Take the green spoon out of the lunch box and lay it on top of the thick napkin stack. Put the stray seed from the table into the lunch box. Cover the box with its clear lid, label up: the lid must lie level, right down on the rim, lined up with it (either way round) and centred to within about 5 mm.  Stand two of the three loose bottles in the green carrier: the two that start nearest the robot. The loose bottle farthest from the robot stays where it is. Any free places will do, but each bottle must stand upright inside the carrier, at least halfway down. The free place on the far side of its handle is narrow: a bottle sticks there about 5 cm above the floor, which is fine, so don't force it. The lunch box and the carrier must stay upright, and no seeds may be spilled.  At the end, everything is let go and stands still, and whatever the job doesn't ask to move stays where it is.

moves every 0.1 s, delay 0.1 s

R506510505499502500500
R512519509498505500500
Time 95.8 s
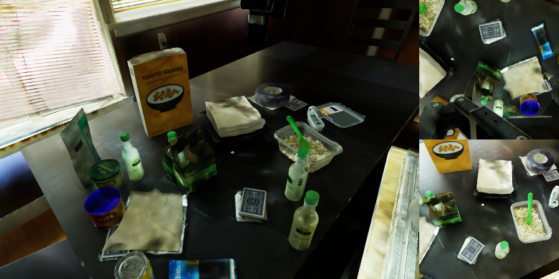C537 R519524339499599515456513411088e638453304

R523537518497509500491
R530550525496513501491
R538561530495516503485
R543567532495518504493
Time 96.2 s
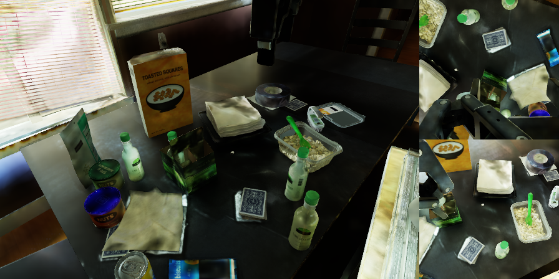C537 R525534344503599512451512414078e638453304

R546569532496517505490
R546569532496516505500
R545569531496515505491
R543569530496515505494
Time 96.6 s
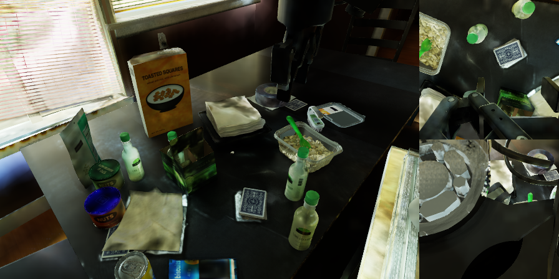C537 R537555354505600507438508422068e639454303

R538566527496515505489
R533563524496515505494
R524555519496513504492
R518549515496512503500
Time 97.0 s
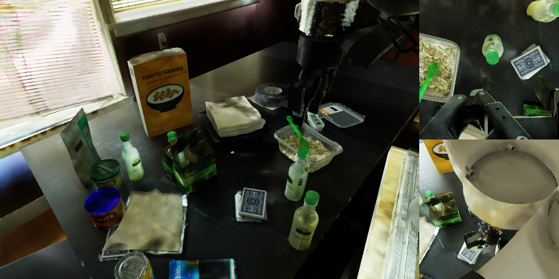C537 R549575362502600503427504432056e637453303

R509538510497508503500
R503529507498505502500
R500518504499503502500
R498510503
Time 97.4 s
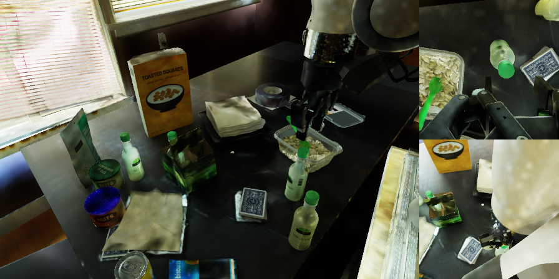C537 R553586364502600501422502437053e630451308

R498505503
R498502504
R499501504
R499501503
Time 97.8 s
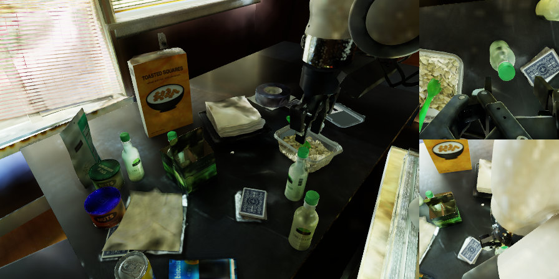C537 R552587364501600500422501438053e628450309

R500501503
R500502502
hold
hold
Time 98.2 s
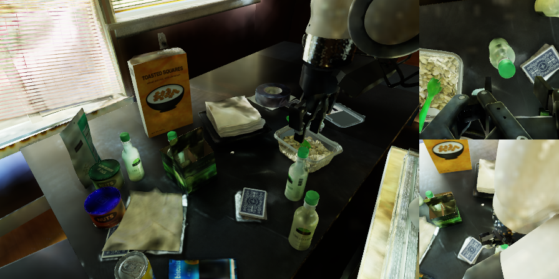C537 R552587365500600500420500439053e628450309

hold
hold
hold
R501510500
R502521499
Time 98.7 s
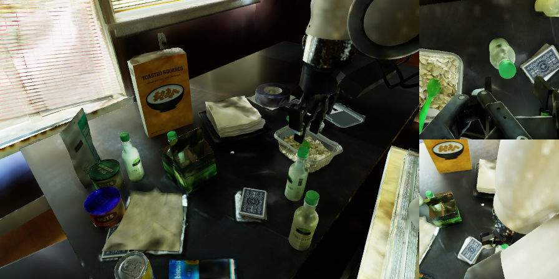C537 R552588365500600500421500439053e627450310

R503531499
R503537499
R502533499
R500528500
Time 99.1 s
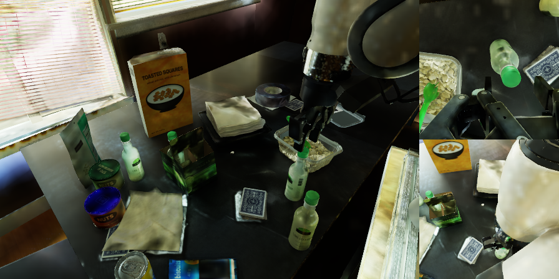C537 R553596365499600501421500439053e621448315

R499518500
R498509500
R497503501
R496499501
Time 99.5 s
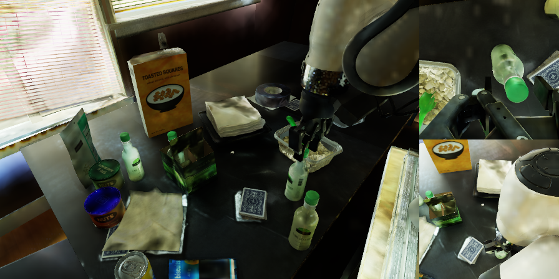C537 R554601364500600500420500440053e615448320

R496498502
R496498502
R496498501500499499460
R497499501500499499460
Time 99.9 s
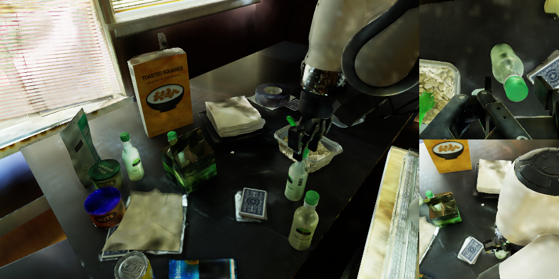C537 R553601365499600500420499439051e615448320

R499500500500499499460
R501501499500499499460
R502501499500499499471
R502501499500499499476
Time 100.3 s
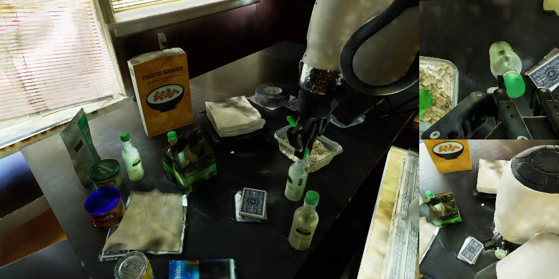C537 R552600365499600500421499439025e614448320

R502501499499500499476
R502501499499500499476
R502501499
R502501499
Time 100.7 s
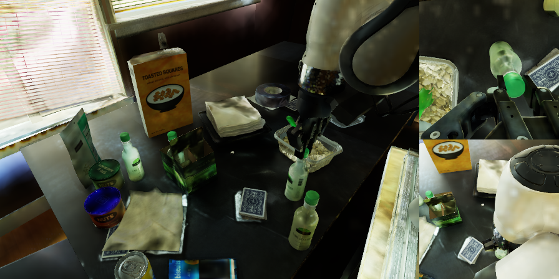C537 R552600365499600500421500439025e614448320

R502501499
R502501499
R502501499
R502501499
R502501499
R502501499
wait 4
R501487499
R501474499
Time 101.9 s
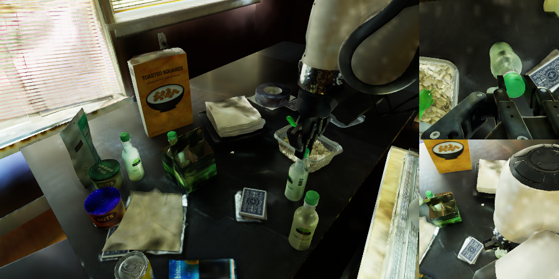C537 R553600365500600500421500439025e615448320

R501449500
R496424503502500502490
R485404507504500505490
R476393508505499506490
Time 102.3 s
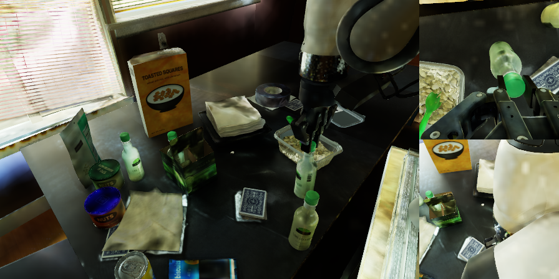C537 R555592364505600495421502439025e622449314

R454406511505499506490
R435424513505499506490
R416452514503500504490
R403475515
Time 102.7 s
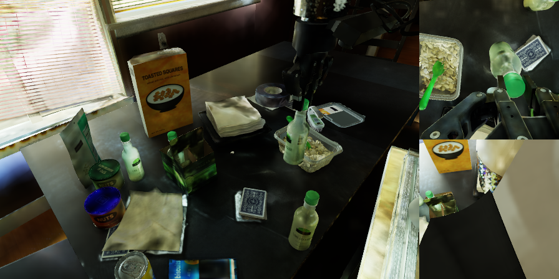C537 R542565369500600500422500437025e630451307

R394491515
R388500516
R388502518
R391501518
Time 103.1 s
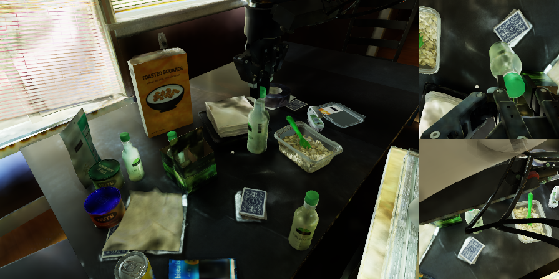C537 R518563373502600499422501437025e613449319

R403500517501502503490
R415498515501502503490
R434496512501502503490
R448493509501502503490
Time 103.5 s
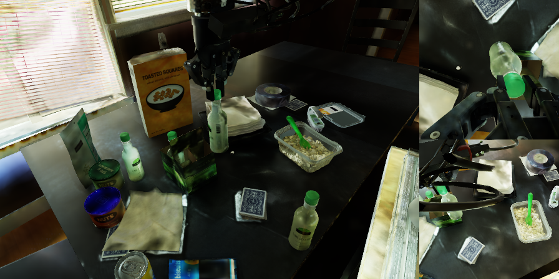C537 R497567380502600499423501437025e596451333

R464490502502502503490
R474486497502503502490
R481484493502503502490
R484483491502502503490
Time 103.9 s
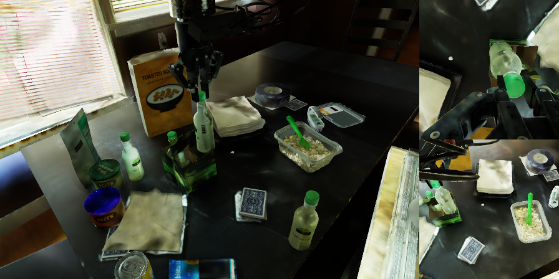C537 R492569382502600498422501437025e590453337

R484483490502502503490
R485483490502502503490
R487485491502502503490
R493489494
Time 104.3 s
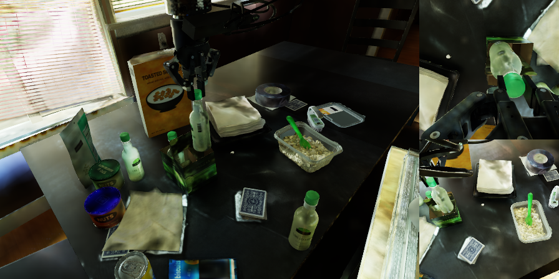C537 R488566381501600499421500438025e590453337

R499493497
R503496500
R504499501
R505501501
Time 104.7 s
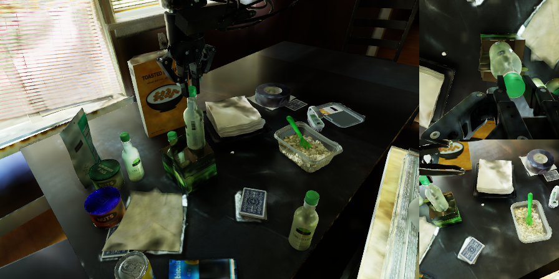C537 R487564380499600500421500439025e590453336

R504502501
R504502501
R504502501
R503501501
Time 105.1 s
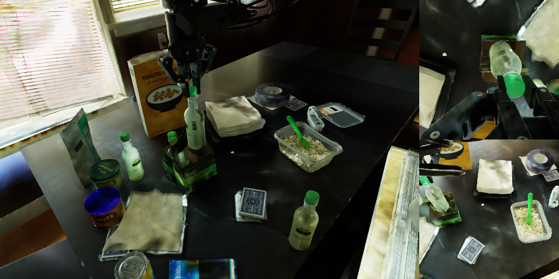C537 R487564380500600500421500439025e590453336

R502500501
hold
hold
hold
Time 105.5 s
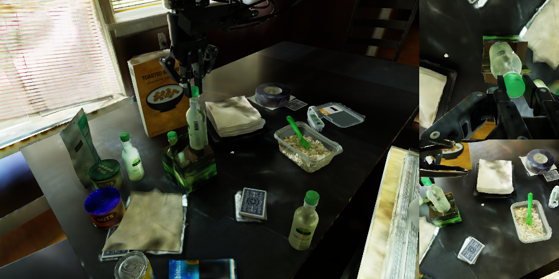C537 R488564380500600500421500439025e591453336

hold
R498501501
R498501501
R498501501
R498501501
R493503504
R488506507
R483509509
R479512511
R480517510
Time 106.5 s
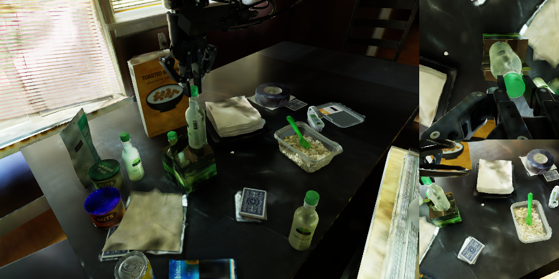C537 R488565381499600501421500439025e590453336

R482521508
R485525506
R487526505
R491527505
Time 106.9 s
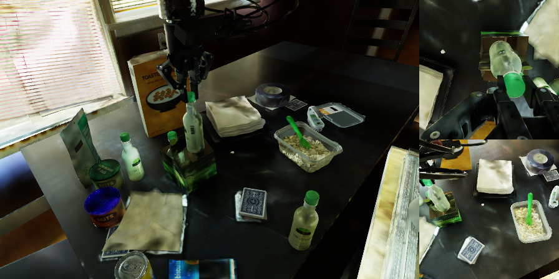C537 R486570382500600500421500438025e587455339

R495528506
R502534507
R509539508
R511545507
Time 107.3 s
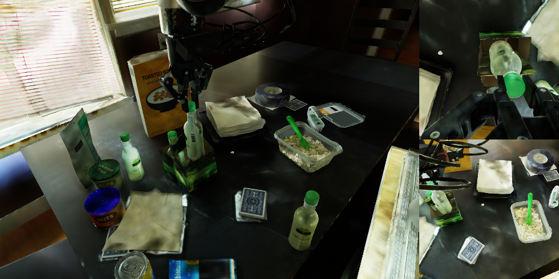C537 R486577383500600500421500438025e584457342

R511549506
R506550504
R502550502
R501542500
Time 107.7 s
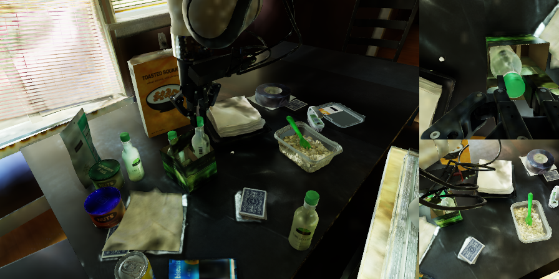C537 R490590385499600500421500439025e581459344

R503534499
R502521499
R501512500
R500506500
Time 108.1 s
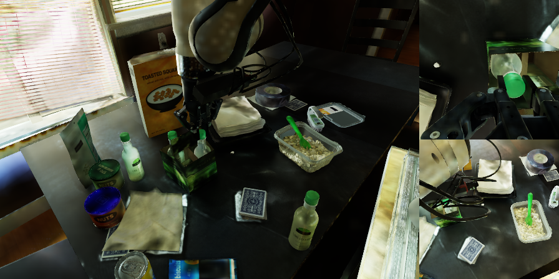C537 R491599385499600500422499438025e578462347

R499505500
R499505500
R499505500
R499505500500501500518
R499504500500501500518
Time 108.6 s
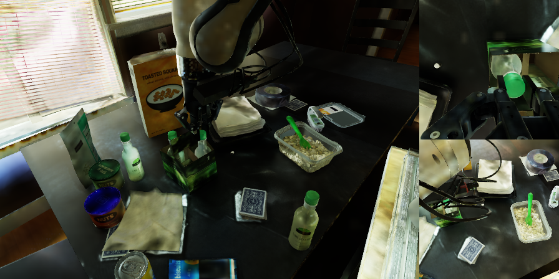C537 R491599385499600500421499438025e577462348

R499503500500501500518
R499502500500501500511
R499502499
R499502499
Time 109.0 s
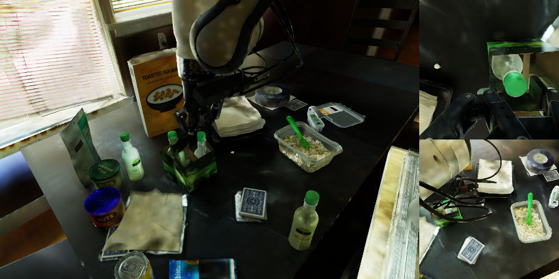C537 R491600385499600500421499439043e577462348

hold
hold
hold
hold
